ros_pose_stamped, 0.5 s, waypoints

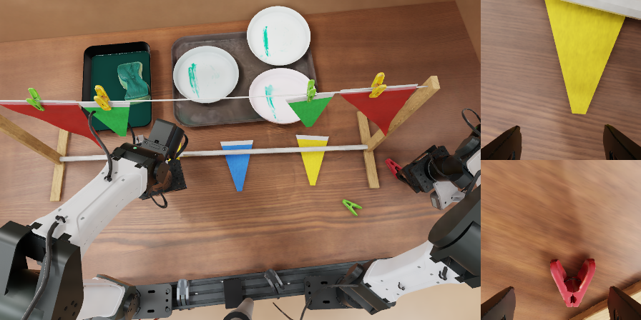R 277 -442 40, 26 16 -95, -54 84 0, 58. L 265 167 57, 13 8 -99, 23 -97 -5, 53. Camera 50 -6 853, 32 -2 -95, -5 -100 0
right_pose: {position: {x: 0.2768, y: -0.4416, z: 0.0397}, orientation: {x: -0.275, y: 0.948, z: 0.043, w: 0.151}}
right_gripper: {position: 0.0577}
left_pose: {position: {x: 0.2652, y: 0.1674, z: 0.0572}, orientation: {x: -0.990, y: -0.115, z: -0.067, w: 0.033}}
left_gripper: {position: 0.0535}

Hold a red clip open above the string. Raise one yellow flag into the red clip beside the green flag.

right_pose: {position: {x: 0.2754, y: -0.4331, z: 0.0197}, orientation: {x: -0.291, y: 0.942, z: 0.052, w: 0.158}}
right_gripper: {position: 0.0579}
left_pose: {position: {x: 0.2846, y: 0.1580, z: 0.0298}, orientation: {x: -0.995, y: -0.097, z: 0.003, w: -0.001}}
left_gripper: {position: 0.0538}
